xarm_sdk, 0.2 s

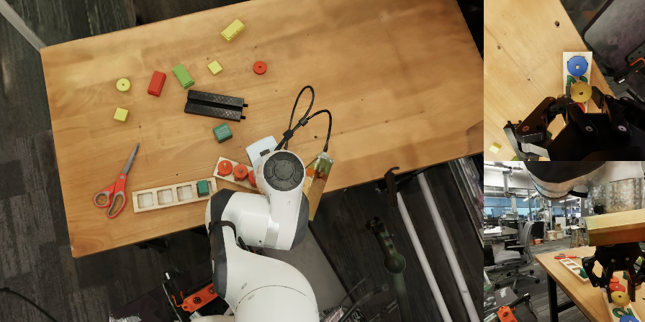R 285 -206 52, 11 -8 -99, -69 71 -14, 37. Camera 119 -40 1118, 23 -11 -97, -44 -90 0
arm.set_servo_cartesian([284.7, -205.7, 51.9, -172.0, 1.4, -135.8])
arm.set_gripper_position(387)

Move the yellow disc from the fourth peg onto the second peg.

arm.set_servo_cartesian([286.9, -205.8, 48.9, -172.0, 1.4, -135.9])
arm.set_gripper_position(4)
